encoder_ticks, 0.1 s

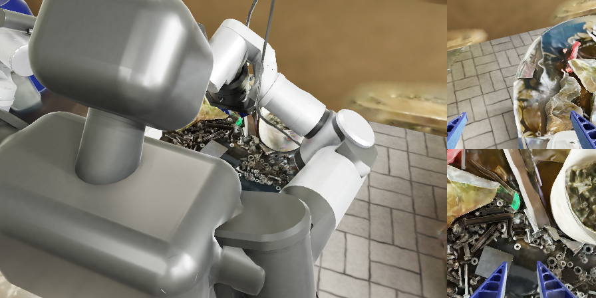R joints -77 -31 43 -108 -52 109 -18, 429 -31 144, 47 4 -88, 6 -100 -1, 31. L joints -13 46 29 -131 59 87 82, 438 317 201, 78 -22 -58, -25 -97 3, 103. Camera -172 -220 773, 59 22 -78, 35 -94 0
1169,1697,2534,823,1459,3291,1840,31,1895,2576,2379,552,2720,3038,2983,103

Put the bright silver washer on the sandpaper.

1127,1742,2589,951,1389,3252,1848,30,1895,2576,2379,552,2720,3038,2983,103
